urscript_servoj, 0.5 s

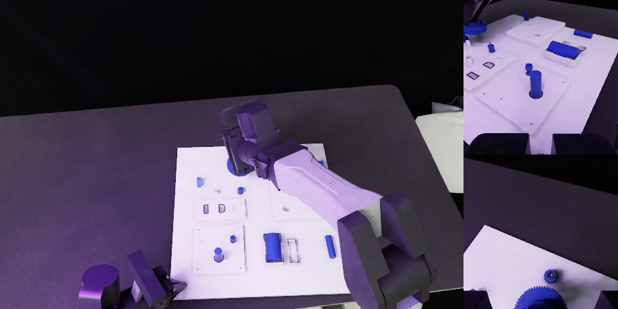R joints 20 118 88 -13 0 1, 502 -65 73, 69 25 -68, 34 -94 -1, 30. L joints -13 80 11 37 44 23, 244 89 17, 45 -80 -39, -87 -49 0, 0. Camera 14 7 814, 57 -6 -82, -11 -99 0
servoj([0.3473, 2.0585, 1.5338, -0.2222, 0.0006, 0.0109]) # right
rq_move(151) # right
servoj([-0.2219, 1.3985, 0.1887, 0.6491, 0.7595, 0.4017]) # left
rq_move(255) # left

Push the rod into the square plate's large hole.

servoj([0.3650, 2.0648, 1.4940, -0.1514, 0.0061, 0.0058]) # right
rq_move(203) # right
servoj([-0.2216, 1.4018, 0.1850, 0.6324, 0.7540, 0.4079]) # left
